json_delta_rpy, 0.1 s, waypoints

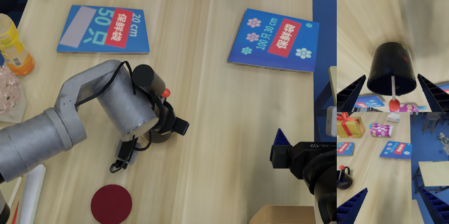R 444 -218 241, 82 12 -57, 14 -99 -1, 103. L 519 70 63, 30 -11 -95, 33 94 -1, 103. Camera 136 -10 884, 44 6 -90, 14 -99 0

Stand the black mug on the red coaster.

{"left": {"position": {"x": -0.1, "y": -0.1, "z": -9.7}, "rotation": {"roll": 0.2, "pitch": -0.7, "yaw": -0.2}}}
